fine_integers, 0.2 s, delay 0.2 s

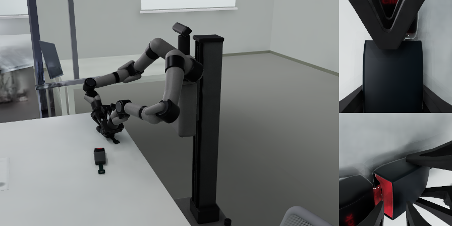R 431 -100 43, -19 64 -74, -22 71 67, 20. L 412 -50 19, 19 -62 -76, -96 -30 1, 48. Base. Camera 610 1873 825, -25 -91 -34, -97 26 0
43092,-9963,4293,4246,-28145,-10867,2025,41172,-4954,1883,21016,-15455,7728,4848,0,0,0

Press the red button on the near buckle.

42881,-9365,4237,4190,-28203,-10771,1979,41172,-4954,1885,21032,-15471,7712,492,-1,0,-3
